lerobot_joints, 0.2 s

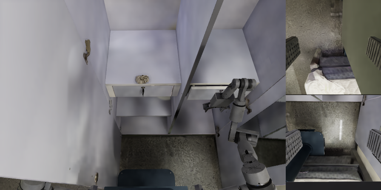R joints -59 79 119 -105 20 140 -2, 461 -411 20, 0 1 -100, 1 -100 -1, 81. L joints 43 93 -98 -109 -23 150 -28, 375 421 15, 0 -2 -100, -4 -100 2, 81. Camera 11 -1 1111, 46 1 -89, 0 -100 -1
{"right_j1.pos": -59.3, "right_j2.pos": 79.4, "right_j3.pos": 119.1, "right_j4.pos": -104.7, "right_j5.pos": 19.6, "right_j6.pos": 140.4, "right_j7.pos": -2.3, "right_grip.pos": 100, "left_j1.pos": 42.8, "left_j2.pos": 93.1, "left_j3.pos": -98.2, "left_j4.pos": -108.6, "left_j5.pos": -23.0, "left_j6.pos": 149.7, "left_j7.pos": -28.3, "left_grip.pos": 100}

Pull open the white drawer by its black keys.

{"right_j1.pos": -59.1, "right_j2.pos": 79.6, "right_j3.pos": 118.8, "right_j4.pos": -104.5, "right_j5.pos": 19.5, "right_j6.pos": 140.3, "right_j7.pos": -2.1, "right_grip.pos": 100, "left_j1.pos": 42.9, "left_j2.pos": 93.0, "left_j3.pos": -98.2, "left_j4.pos": -108.7, "left_j5.pos": -23.0, "left_j6.pos": 149.6, "left_j7.pos": -28.2, "left_grip.pos": 100}
